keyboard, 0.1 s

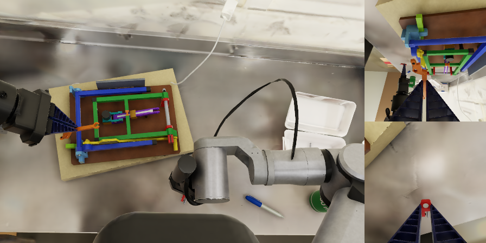R 133 846 79, 0 100 0, 93 0 -37, 18. L -165 704 214, 64 76 -4, -1 6 100, 8. Camera 878, 13 94 32, 99 -14 0

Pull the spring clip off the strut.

R> d6 f2 e2 x18 L> d11 r1 w9 k1 q1 l2 x8
